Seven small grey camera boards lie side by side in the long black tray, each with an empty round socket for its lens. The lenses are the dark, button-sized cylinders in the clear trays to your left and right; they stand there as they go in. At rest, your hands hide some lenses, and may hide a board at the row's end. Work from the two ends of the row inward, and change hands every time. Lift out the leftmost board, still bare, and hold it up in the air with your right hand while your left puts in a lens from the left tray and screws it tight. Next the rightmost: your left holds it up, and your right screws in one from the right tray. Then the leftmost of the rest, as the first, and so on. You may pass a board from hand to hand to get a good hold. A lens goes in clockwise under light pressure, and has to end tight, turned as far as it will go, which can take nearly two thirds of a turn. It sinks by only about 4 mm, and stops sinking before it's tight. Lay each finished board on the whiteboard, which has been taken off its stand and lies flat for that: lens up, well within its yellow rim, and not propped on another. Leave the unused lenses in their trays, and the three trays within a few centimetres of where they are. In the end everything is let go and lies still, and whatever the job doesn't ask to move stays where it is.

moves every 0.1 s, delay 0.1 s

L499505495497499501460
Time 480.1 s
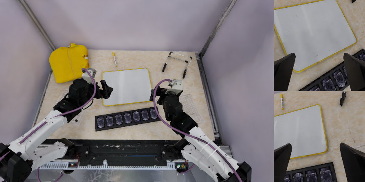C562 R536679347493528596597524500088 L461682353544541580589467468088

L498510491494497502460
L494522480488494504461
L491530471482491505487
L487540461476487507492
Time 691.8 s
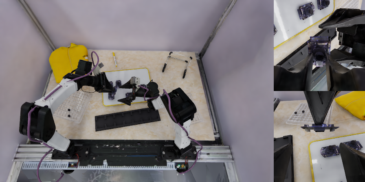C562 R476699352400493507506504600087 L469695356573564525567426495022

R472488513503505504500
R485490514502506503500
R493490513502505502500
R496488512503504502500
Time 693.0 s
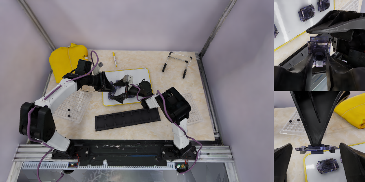C562 R467696356401490510510502599087 L469695357573564526567426494022

R501501498 L500502497
R501502498 L500502497
R501502498 L500502498
R501502498 L500502498
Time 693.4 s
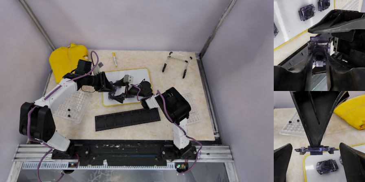C562 R467696356401489510510501599087 L469695357573564526567426495022

R501503498 L500501498
R501503498 L500501498
R501502498 L500501498
R501502498
R501503498
R501502498
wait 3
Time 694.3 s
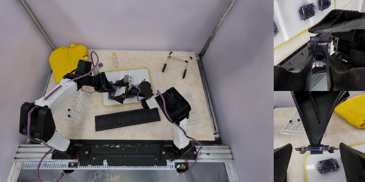C562 R467696355401490510510501599087 L469695356572564525567426496022

hold
R500500500500500500460
R500500501500500500460
R500500501500500500460
R500500500500500500460
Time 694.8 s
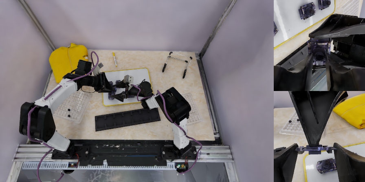C562 R467696356401490511511501599065 L469695356573564525567426496022

R500500500500500500460
R500500500500500500460
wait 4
L500500501500500500525
L500500501500500500525
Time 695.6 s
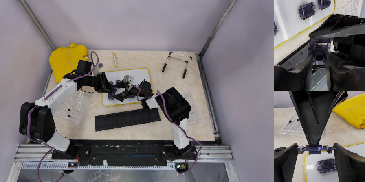C562 R467696356401490511511501599065 L469695356573564525567426496022

L500500501500500500523
hold
hold
hold
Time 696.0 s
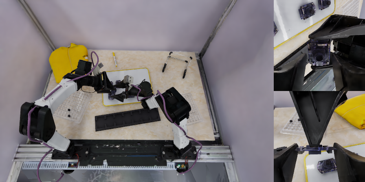C562 R467696355401490510510501600065 L469695356573564525567426496046

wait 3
L497497501
L495495501
L490490501
L485484502
L479479503
L477476503501499499500
